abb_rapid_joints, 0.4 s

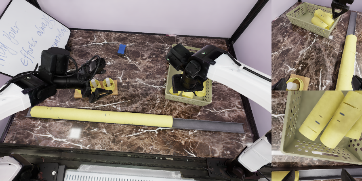R joints 42 104 89 -71 15 35, 308 -218 142, 20 -16 -97, 1 -99 16, 64. L joints -32 85 59 -11 34 22, 304 102 207, 26 -82 -51, -95 -31 3, 92. Camera 0 5 724, 45 -3 -89, -2 -100 2
T_ROB_R: MoveAbsJ [41.8,104.3,89.0,-70.7,15.2,35.1], vmax, fine, tool0;
T_ROB_R: g_MoveTo 63.9;
T_ROB_L: MoveAbsJ [-31.6,85.1,58.9,-11.4,34.4,22.1], vmax, fine, tool0;
T_ROB_L: g_MoveTo 91.5;

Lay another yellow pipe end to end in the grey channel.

T_ROB_R: MoveAbsJ [37.9,110.1,96.4,-76.6,21.7,51.1], vmax, fine, tool0;
T_ROB_R: g_MoveTo 65.0;
T_ROB_L: MoveAbsJ [-30.8,84.8,59.5,-10.0,35.9,22.5], vmax, fine, tool0;
T_ROB_L: g_MoveTo 92.4;
